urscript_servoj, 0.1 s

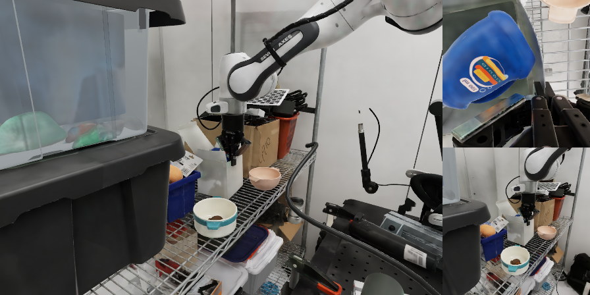R joints -34 48 31 -90 -29 129 -83, 685 -100 133, -1 1 -100, -100 1 1, 5. Camera 185 579 453, 60 -74 -30, -78 -63 0
servoj([-0.5903, 0.8304, 0.5422, -1.5683, -0.4983, 2.2501, -1.4489])
rq_move(241)

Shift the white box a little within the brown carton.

servoj([-0.6388, 0.8047, 0.5635, -1.6150, -0.5252, 2.2693, -1.5989])
rq_move(254)
